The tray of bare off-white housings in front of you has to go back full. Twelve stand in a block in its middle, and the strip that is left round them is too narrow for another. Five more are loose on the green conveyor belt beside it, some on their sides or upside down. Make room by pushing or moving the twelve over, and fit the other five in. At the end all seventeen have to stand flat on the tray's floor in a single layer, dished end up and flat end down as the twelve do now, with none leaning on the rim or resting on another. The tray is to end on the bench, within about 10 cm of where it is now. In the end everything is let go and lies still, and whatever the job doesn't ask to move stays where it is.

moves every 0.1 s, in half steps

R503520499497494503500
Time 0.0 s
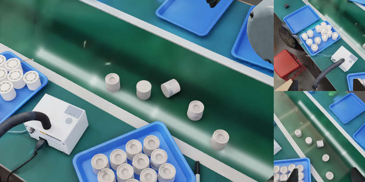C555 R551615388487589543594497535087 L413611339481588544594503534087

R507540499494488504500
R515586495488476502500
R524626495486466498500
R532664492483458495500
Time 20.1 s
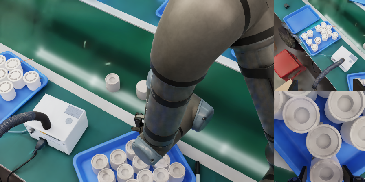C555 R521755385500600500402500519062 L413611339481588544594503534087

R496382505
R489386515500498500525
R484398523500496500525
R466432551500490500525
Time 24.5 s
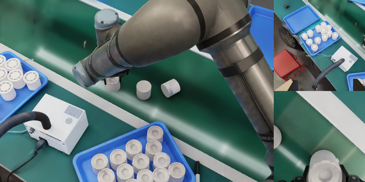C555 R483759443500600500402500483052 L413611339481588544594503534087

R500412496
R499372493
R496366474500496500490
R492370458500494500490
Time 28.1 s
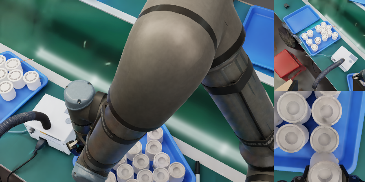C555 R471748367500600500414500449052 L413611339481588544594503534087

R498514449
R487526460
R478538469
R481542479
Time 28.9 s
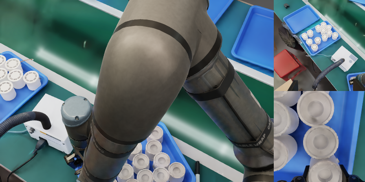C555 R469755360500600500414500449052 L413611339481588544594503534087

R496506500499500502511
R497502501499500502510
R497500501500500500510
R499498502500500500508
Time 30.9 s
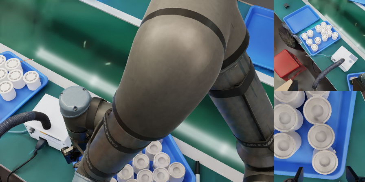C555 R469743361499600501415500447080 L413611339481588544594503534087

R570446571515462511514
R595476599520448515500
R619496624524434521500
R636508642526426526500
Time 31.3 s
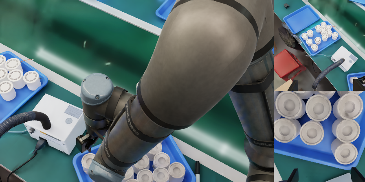C555 R479739372492599507427499431087 L413611339481588544594503534087

R647514651524420530500
R652518653524418532500
R655520657522416535500
R657520657519416536500
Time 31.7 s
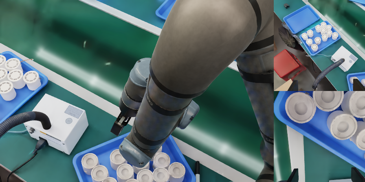C555 R496741391476596510455498411087 L413611339481588544594503534087

R657520657516414539500
R656520659513414540500
R656520659510414543500
R659520658506416544500
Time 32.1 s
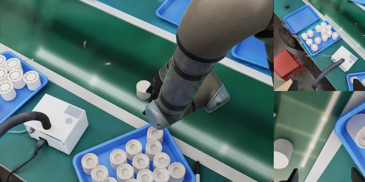C555 R514743410458591503489498401087 L413611339481588544594503534087

R661518659500416546500
R661516659498416545500
R660514656494418545500
R659514654490418544500
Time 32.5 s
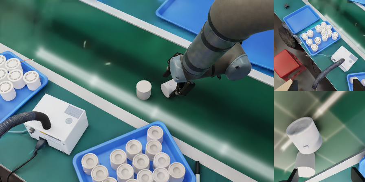C555 R533746429445582484525498403087 L413611339481588544594503534087

R637510629489430537500
R614508606489442530500
R579504570491460522500
R549502542494476515500
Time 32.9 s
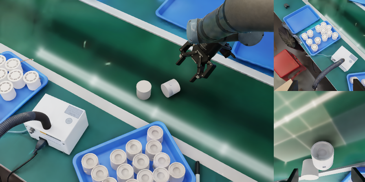C555 R547747443442574467549499413087 L413611339481588544594503534087

R526502522496488509500
R513502510498494504500
R505502504
R504502502
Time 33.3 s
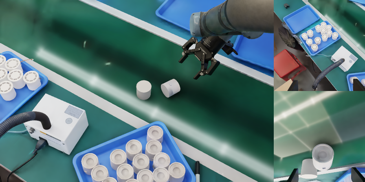C555 R549747445441572464552500415087 L413611339481588544594503534087

hold
hold
hold
hold
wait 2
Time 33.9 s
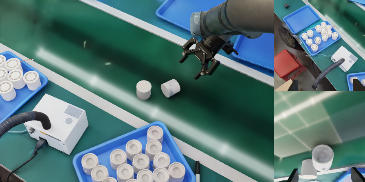C555 R550747445441572463553500415087 L413611339481588544594503534087

R490512493
R479524487
R460548477500500500486
R441568464499500502486
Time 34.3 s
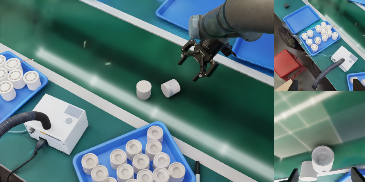C555 R548750444441572464552500415087 L413611339481588544594503534087

R438572463499500502486
R439570464
R449560467500500500495
R457550473
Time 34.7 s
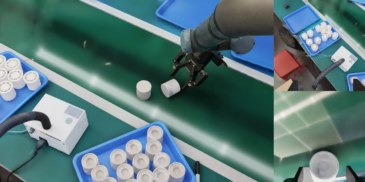C555 R541758439441572464552500415073 L413611339481588544594503534087

R469534480
R479522487
R488512493500500500462
R494504498500500500462
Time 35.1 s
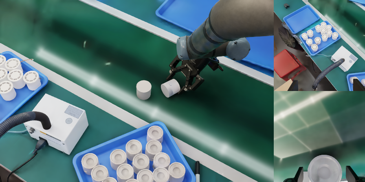C555 R538762438441572464552500415073 L413611339481588544594503534087

R498500499499500502462
hold
R502496501500500500473
R502496501500500500484
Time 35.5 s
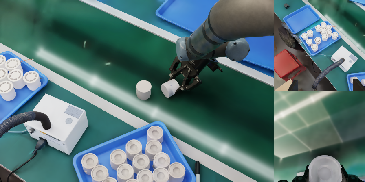C555 R538762437441572464552500415050 L413611339481588544594503534087

R504496502500500500484
R504498502500500500484
R504498502
R503498503
R501498503
R501498503
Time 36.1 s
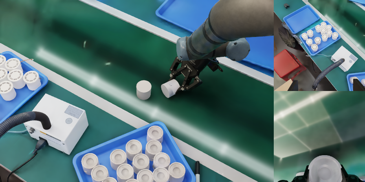C555 R538762437441572463552499415050 L413611339481588544594503534087

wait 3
R499476502
R499454502
R497414497501502498490
R495382491502504496490
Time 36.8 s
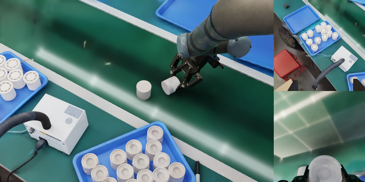C555 R538756438441572464552500414050 L413611339481588544594503534087

R485390479506514485490
R475410468512522477490
R453438446519540456490
R436460425524556438490
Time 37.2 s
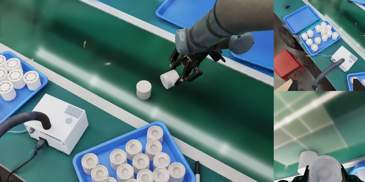C555 R535745435446579473544499410050 L413611339481588544594503534087

R420472406524572421490
R411478391525584409490
R406480382520590400490
R404480377514594395490
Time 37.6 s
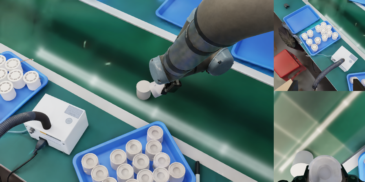C555 R525742423473596492514496401050 L413611339481588544594503534087

R401482374503596390490
R401482369495596387490
R399484364481596386490
R395482363472596386490
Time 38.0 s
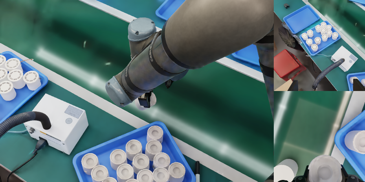C555 R513741408514599491473495404050 L413611339481588544594503534087

R396482361460594390490
R400484362452590397490
R415484382453576415490
R429488401457564432490
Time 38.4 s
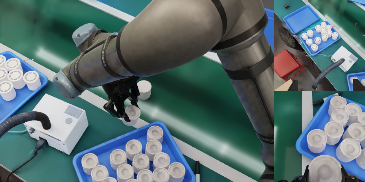C555 R501740393544582463438497421050 L413611339481588544594503534087

R453490432469544454490
R470496457479526472490
R484498476489514485490
R493502486494506493490
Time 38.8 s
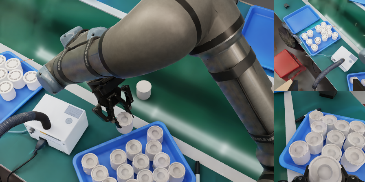C555 R497738387549571448427500431050 L413611339481588544594503534087

R497502492
R499504493
R500504496
hold
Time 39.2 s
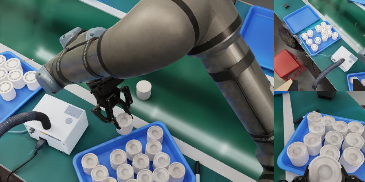C555 R496739386549570447427500432050 L413611339481588544594503534087

hold
hold
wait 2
R503516497
R508534492
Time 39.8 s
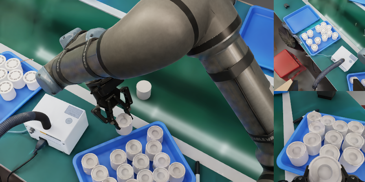C555 R496739386549570447427500432050 L413611339481588544594503534087

R514552487
R519564480
R526552470
R531538463
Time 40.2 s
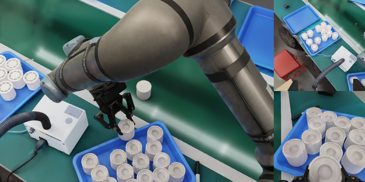C555 R498746384549570447427500432050 L413611339481588544594503534087

R534522456
R535512454
R531508457
R530508460
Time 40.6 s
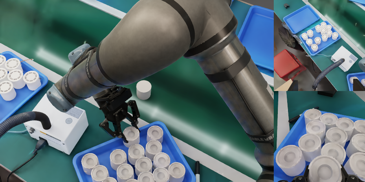C555 R502748378549569447427500432050 L413611339481588544594503534087

R521522472
R512536481
R506542492
R502544494
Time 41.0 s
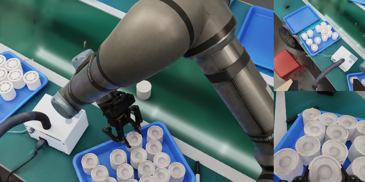C555 R504752376549570447427500432050 L413611339481588544594503534087

R502534496
R501522498
R500512500500502500514
R500506500500502500512
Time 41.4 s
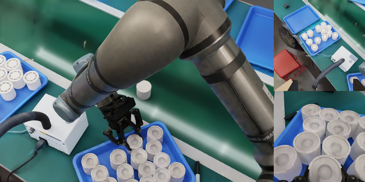C555 R505755375549570447427500432050 L413611339481588544594503534087

R499502502500500500512
R499500502500500500512
R499498502500500500511
hold
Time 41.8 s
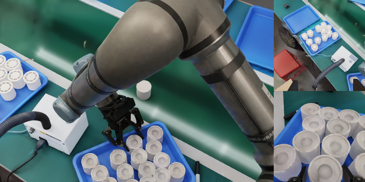C555 R504756375549570447427500432062 L413611339481588544594503534087

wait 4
R500478500
R500458500
R501416503502500501524
R503384503504500502524
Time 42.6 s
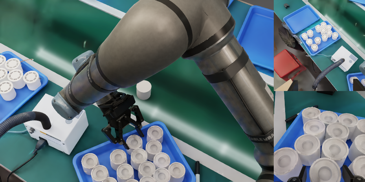C555 R504751376549570447427500432063 L413611339481588544594503534087

R506390511508500508524
R509406519514500513524
R516444544531500528514
R524476567547500544500
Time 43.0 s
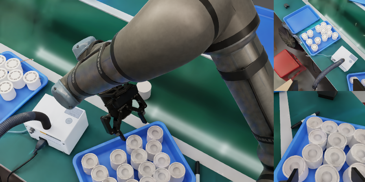C555 R505739378545576452427500432087 L413611339481588544594503534087

R531500596565500562500
R538514620581500575500
R545520636592500585500
R547520646598500591500
